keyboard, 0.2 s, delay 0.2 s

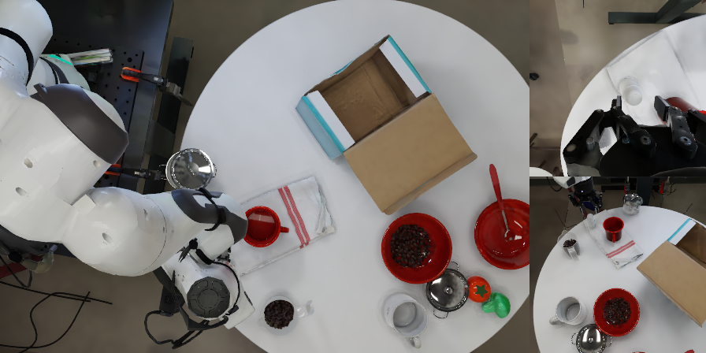R -95 1300 -152, -2 100 1, 17 -1 98, 56. Camera 1403, 0 100 4, 100 0 0

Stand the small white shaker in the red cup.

> f2
